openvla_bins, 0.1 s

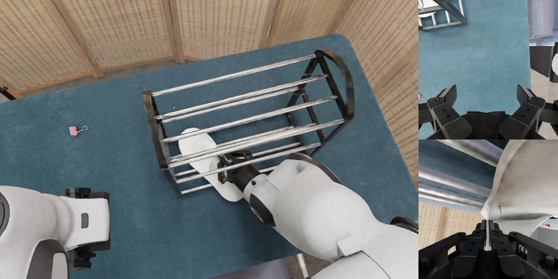R 37 42 963, -57 -55 61, -73 68 -6, 4. L -237 180 647, 2 29 96, 11 95 -29, 85. Camera 992, 0 -32 -95

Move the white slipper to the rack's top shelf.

127 128 127 128 128 128 1 128 128 128 128 128 128 255
